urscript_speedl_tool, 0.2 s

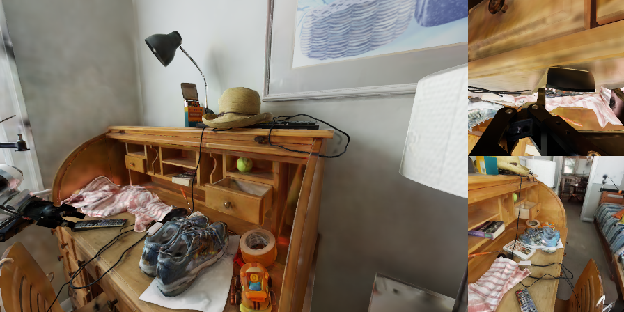R -658 407 625, 81 53 26, -34 6 94, 70. Camera 438, 0 19 98, 100 -1 0

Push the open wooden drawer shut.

speedl(in_tool([-0.001, -0.001, 0.003, 0.00, 0.00, 0.00]), a=5)
rq_move(51)
